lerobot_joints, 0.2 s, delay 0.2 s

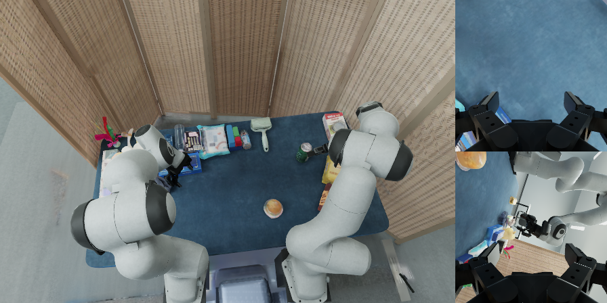R joints -18 34 -19 -108 51 58 48, 419 -309 233, -26 96 -5, -32 -3 95, 85. L joints -14 -10 23 -153 -18 131 99, 360 249 154, -15 -33 -93, -85 52 -4, 85. Camera -147 45 1253, 50 1 -87, -3 -100 -3
{"right_j1.pos": -18.3, "right_j2.pos": 34.1, "right_j3.pos": -18.7, "right_j4.pos": -108.1, "right_j5.pos": 50.6, "right_j6.pos": 58.2, "right_j7.pos": 48.0, "right_grip.pos": 100, "left_j1.pos": -14.4, "left_j2.pos": -10.0, "left_j3.pos": 23.4, "left_j4.pos": -153.1, "left_j5.pos": -18.2, "left_j6.pos": 130.6, "left_j7.pos": 98.8, "left_grip.pos": 100}

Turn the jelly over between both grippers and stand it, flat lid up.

{"right_j1.pos": -18.3, "right_j2.pos": 34.1, "right_j3.pos": -18.7, "right_j4.pos": -108.1, "right_j5.pos": 50.6, "right_j6.pos": 58.2, "right_j7.pos": 48.0, "right_grip.pos": 100, "left_j1.pos": -20.4, "left_j2.pos": -12.3, "left_j3.pos": 16.5, "left_j4.pos": -156.2, "left_j5.pos": -18.4, "left_j6.pos": 133.7, "left_j7.pos": 94.7, "left_grip.pos": 100}
